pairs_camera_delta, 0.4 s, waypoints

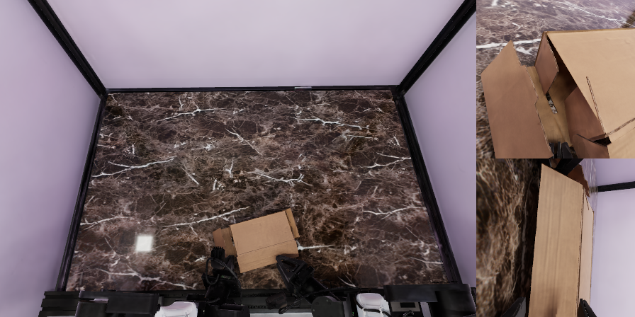R 120 297 815, -67 -45 59, -12 -71 -69, 42. L -23 298 847, 29 -54 79, 95 3 -33, 2. Camera 908, -1 -42 -91

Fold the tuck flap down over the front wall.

R: position x=-11 y=-14 z=-3 rotation rx=-0.6 ry=-1.8 rz=-1.7 grip=-1 | L: position x=-4 y=+2 z=+3 rotation rx=+0.0 ry=-1.3 rz=+0.7 grip=+1
